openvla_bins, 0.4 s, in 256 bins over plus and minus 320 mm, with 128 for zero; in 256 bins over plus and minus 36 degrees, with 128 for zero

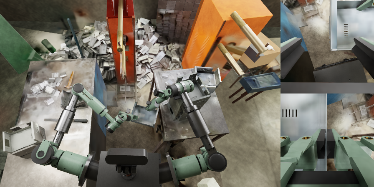R 61 129 1473, -39 34 86, 28 -84 46, 3. L -86 171 1338, 12 4 99, 96 25 -13, 75. Camera 1385, 1 -49 -87

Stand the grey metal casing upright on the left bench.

128 128 128 128 128 128 0 129 130 127 128 130 129 254
